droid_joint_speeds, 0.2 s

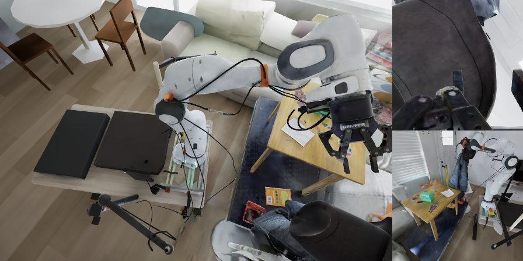R joints 7 -28 -9 -99 -61 99 98, 422 -259 1082, 31 -83 -47, 86 4 51, 45. Camera 68 -441 1499, -7 47 -88, 99 15 0

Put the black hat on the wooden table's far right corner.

[-0.06, -0.05, -0.01, -0.03, -0.06, 0.04, 0.08, 0.49]
